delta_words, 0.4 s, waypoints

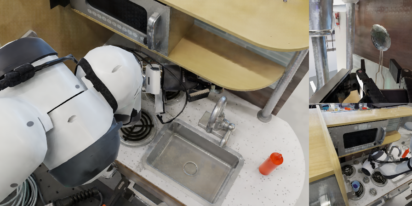R 181 786 542, 100 9 1, -1 0 100, 43. Camera 911, 0 86 51, 100 0 0

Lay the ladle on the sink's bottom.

R right 3 down 7 away 5 ccw 1 tipleft 1 open 1
